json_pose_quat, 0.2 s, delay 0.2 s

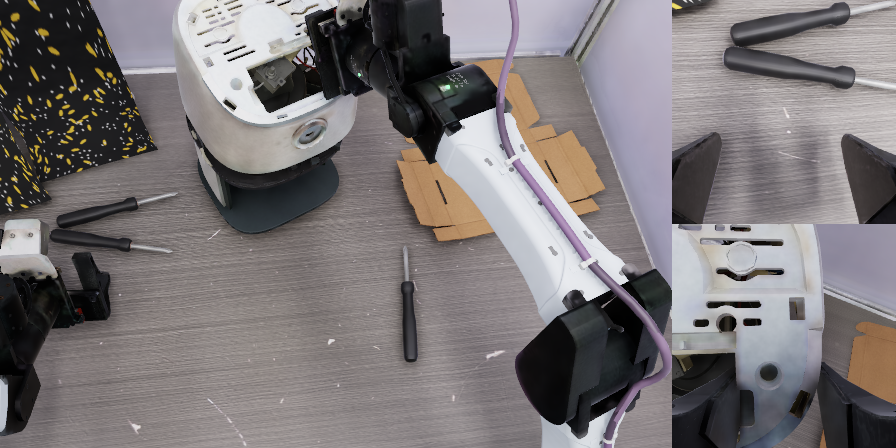R 550 -57 281, 82 37 -43, 45 -89 9, 47. L 358 304 39, 90 -5 -43, 0 -99 11, 90. Camera -2 2 866, 47 -7 -88, -3 -100 7
{"right": {"position": [0.550, -0.057, 0.281], "rotation": [0.085, -0.817, -0.219, -0.526], "gripper": 0.047}, "left": {"position": [0.358, 0.304, 0.039], "rotation": [0.045, 0.846, 0.028, 0.531], "gripper": 0.090}}

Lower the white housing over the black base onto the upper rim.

{"right": {"position": [0.546, -0.054, 0.293], "rotation": [0.094, -0.811, -0.220, -0.534], "gripper": 0.007}}
